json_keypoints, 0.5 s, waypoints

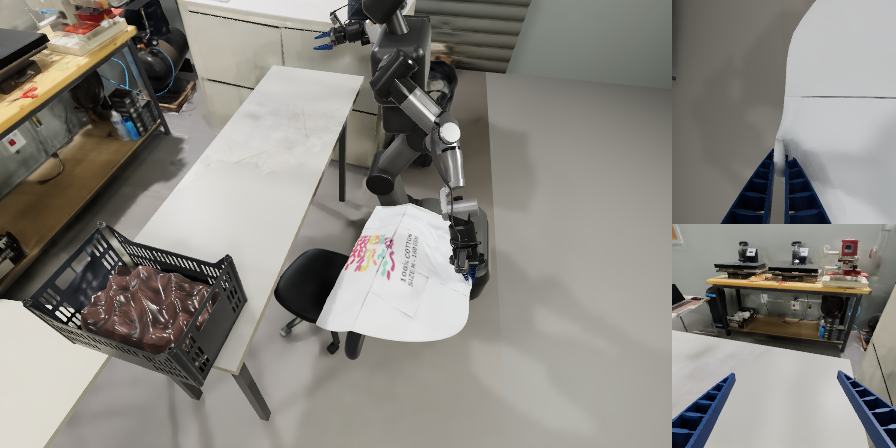R 439 -325 223, 94 23 -25, 25 -97 3, 101. L -418 617 -154, -37 47 -80, 91 -1 -42, 9. Camera -143 1451 1016, 18 -63 -76, -97 -26 -1
{"right": {"points": [326.6, -352.1, 253.1, 424.5, -265.9, 220.8, 454.3, -383.1, 225.0]}, "left": {"points": [-374.3, 560.6, -57.5, -405.1, 616.6, -160.1, -431.7, 617.0, -147.7]}}

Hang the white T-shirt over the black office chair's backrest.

{"left": {"points": [-341.3, 555.7, -76.4, -378.1, 610.2, -177.3, -396.1, 610.6, -168.6]}}
